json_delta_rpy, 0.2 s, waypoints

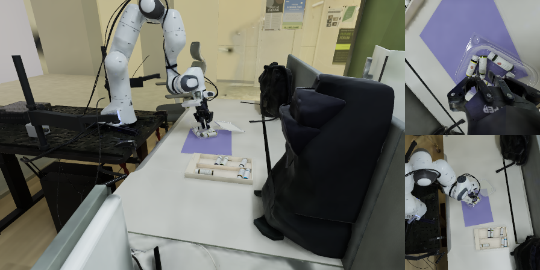R 473 67 51, 22 -12 -97, -84 48 -25, 28. Camera 682 -1194 570, -16 90 -41, 98 18 0

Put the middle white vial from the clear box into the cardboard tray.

{"arm": {"position": {"x": 9.8, "y": -0.1, "z": -15.9}, "rotation": {"roll": -0.3, "pitch": -0.3, "yaw": 0.1}, "grip": 0.34}}
